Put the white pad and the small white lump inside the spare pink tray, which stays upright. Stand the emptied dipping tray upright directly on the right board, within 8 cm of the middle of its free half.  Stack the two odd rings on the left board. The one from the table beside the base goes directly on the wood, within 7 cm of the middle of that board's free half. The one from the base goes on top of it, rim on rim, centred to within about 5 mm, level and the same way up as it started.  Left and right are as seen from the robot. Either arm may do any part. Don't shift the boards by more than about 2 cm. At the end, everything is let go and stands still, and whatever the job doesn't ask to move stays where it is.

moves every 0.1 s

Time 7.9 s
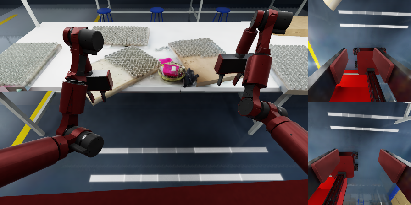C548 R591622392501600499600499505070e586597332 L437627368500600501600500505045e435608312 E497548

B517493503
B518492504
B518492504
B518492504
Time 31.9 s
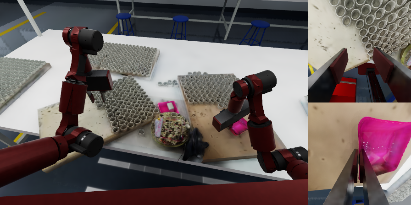C548 R589651345527595512586470541003e608637299 L435626365500600501600500505045e432607310 E497548

R504500500
hold
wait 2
R499505500
R500510500
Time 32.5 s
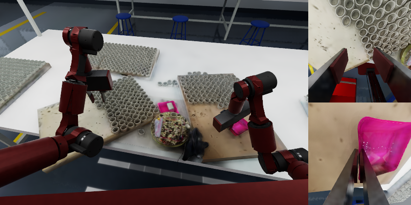C548 R589653345527596513586470541003e608637298 L435626365500600501600500505045e432607310 E497548

R500508500
R500504500
R500502499500501499518
R500500499500501499518
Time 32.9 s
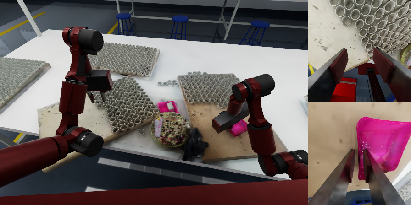C548 R589655345527595513586470540017e608638296 L435626365500600501600500505045e432607310 E497548

R500500500500500500505
hold
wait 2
R498493499
R497486498
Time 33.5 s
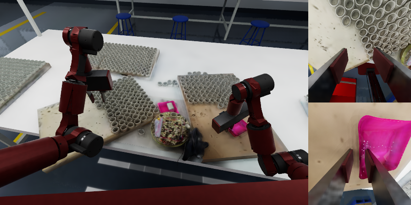C548 R588654345528595512586470540020e607637298 L435626365500600501600500505045e432607310 E497548

R491477498497497505500
R485469498494494510500
R476469500495495510515
R468472502496496508515
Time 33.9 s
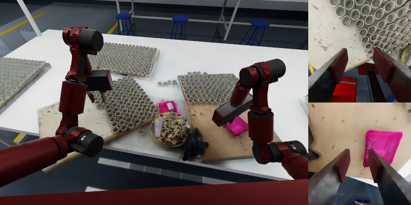C548 R580642344515599507587483547034e602632305 L435626365500600501600500505045e432607310 E497548

R480484502498497504500
R495496501
hold
hold
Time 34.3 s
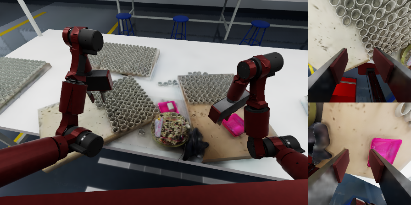C548 R576638345512599507586486549035e598629308 L435626365500600501600500505045e432607309 E497548

hold
L502502499e501501499
L509507498500496501500e505504496
L518513496499492501500e511506491
L526518493499490501500e516509487
L532522490499487501500e520511483
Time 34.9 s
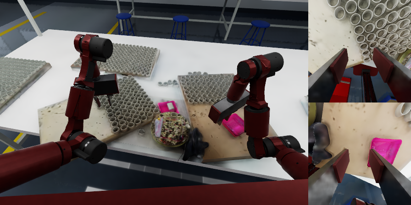C548 R576638345512599507586486549035e598629308 L443632363499600499598501519045e437610305 E497548

L537525487499485501500e523512480
L541525485500485501500e524511478
L544524484500484501500e525510477
L544523482500483500500e525508476
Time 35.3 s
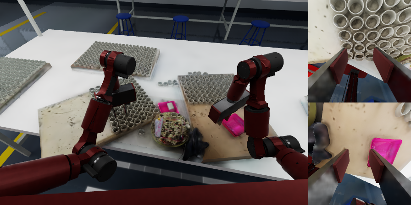C548 R576638345512599507586486549035e598629308 L460643357498600499590502543045e447615296 E497548

L543519482501484499500e524507477
L540516483501485499500e522505478
L536514484500487499500e519503481
L530509487500489499500e516501485
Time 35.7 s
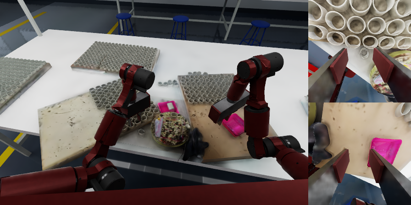C548 R576638345512599507586486549035e598629308 L477649350499600500578501562045e455617288 E497548

L522505490501492499500e512500488
L513503494500496499500e507500493
L505501497e502500498
hold
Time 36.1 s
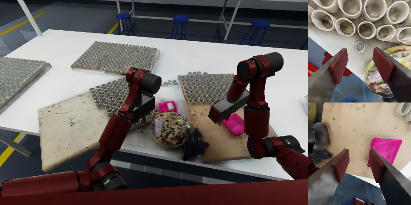C548 R576638345512599507586486549035e598629308 L481651348500600500574500567045e458617285 E497548

hold
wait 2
L501510499500498500500e499504496
L503528497500495500500e498512488
L503531496500495500500e498513487
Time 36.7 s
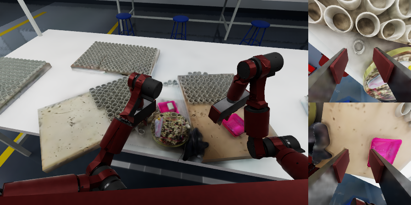C548 R576638345512599507586486549035e598629308 L483657347501600500571499570045e458619282 E497548

L501515497e499506493
L500503499
hold
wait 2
L499505502500503501500
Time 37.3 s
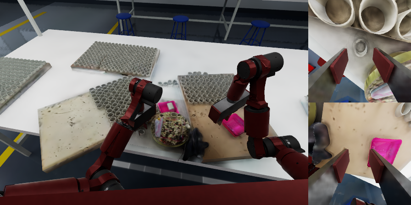C548 R576638345512599507586486549035e598629308 L483661346501600499571500570045e458621281 E497548

L497510503500505501500
L498512502501504500500
L499512501
L500508501
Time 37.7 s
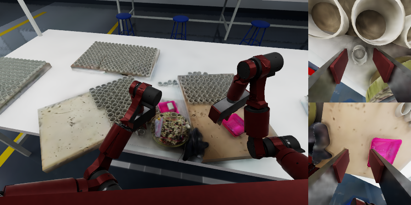C548 R576638345512599507586486549035e598629308 L482665348500600501574499567045e456623281 E497548

L500504500
L500501500500500500475
L500500500500500500475
L500500500500500500492
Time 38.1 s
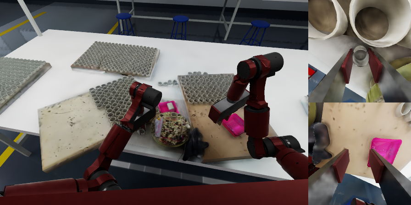C548 R576638345512599507586486549035e598629308 L482666348500600501574499567026e456623281 E497548

L500500500499500500493
L500500500499500500494
L500500500500500500494
L500493500
